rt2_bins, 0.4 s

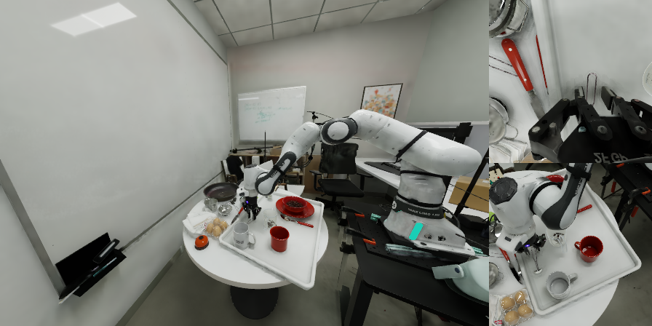R 697 101 26, 0 0 -100, -99 16 0, 35. Camera 356 768 585, 48 -84 -26, -87 -49 -3

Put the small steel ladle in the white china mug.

0 125 127 123 127 129 129 156
